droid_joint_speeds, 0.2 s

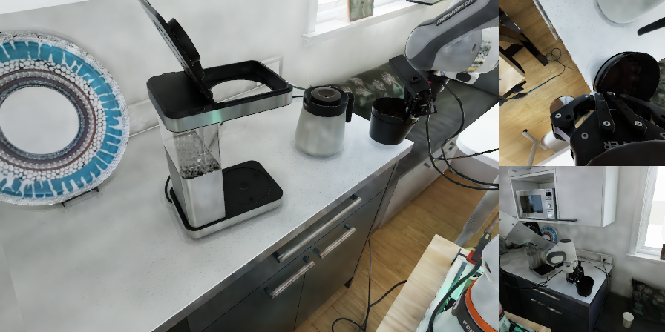R joints -22 -4 -27 -136 3 143 74, 359 -399 320, 16 -10 -98, 80 -57 19, 4. Camera 127 490 810, 54 -54 -64, -71 -70 0

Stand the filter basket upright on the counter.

[0.00, 0.06, 0.01, -0.05, 0.02, 0.13, -0.01, 1.00]
